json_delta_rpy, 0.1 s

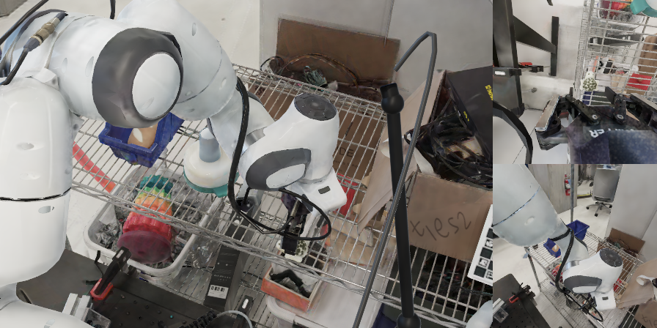R 540 -131 67, -1 5 -100, 98 18 0, 77. Camera -176 -396 1079, 61 32 -73, 45 -89 -1

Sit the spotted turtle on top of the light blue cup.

{"arm": {"grip": 0.86}}
